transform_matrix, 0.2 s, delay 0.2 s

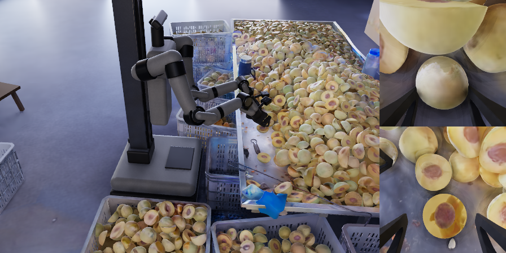R 570 39 464, 44 47 -77, 73 -69 -1, 81. L 557 211 410, 45 15 -88, 33 -94 1, 56. Base. Camera 353 -1499 1461, -9 82 -56, 99 11 0
right matrix: 0.532 0.726 0.436 0.570 0.553 -0.687 0.471 0.039 0.641 -0.009 -0.767 0.464; gripper: 0.081
left matrix: 0.828 0.335 0.450 0.557 0.298 -0.942 0.153 0.211 0.475 0.007 -0.880 0.410; gripper: 0.056
base: 0.000 0.000 0.000

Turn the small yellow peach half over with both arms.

right matrix: 0.530 0.727 0.436 0.570 0.553 -0.686 0.472 0.040 0.642 -0.009 -0.766 0.464
left matrix: 0.826 0.335 0.454 0.557 0.298 -0.942 0.152 0.210 0.478 0.009 -0.878 0.413; gripper: 0.073
base: 0.000 0.000 -0.001
